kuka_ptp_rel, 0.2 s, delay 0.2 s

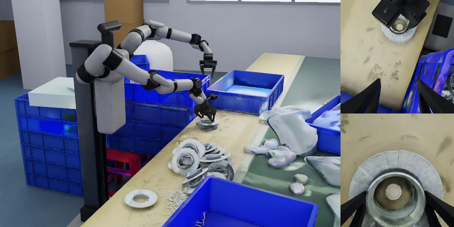R joints -38 -37 -57 -39 18 57 -12, 424 305 36, 16 40 -90, 92 -38 0, 71. L joints -52 94 -48 -86 33 -9 -79, 379 457 238, 13 -45 -88, -96 -28 0, 44. Camera 921 -1651 801, -32 88 -34, 94 35 0

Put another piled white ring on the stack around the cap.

R: PTP_REL {A1 0.02, A2 0.09, A3 -0.03, A4 -0.22, A5 0.05, A6 0.05, A7 0.03}
R: GRIP(57.0)
L: GRIP(45.3)
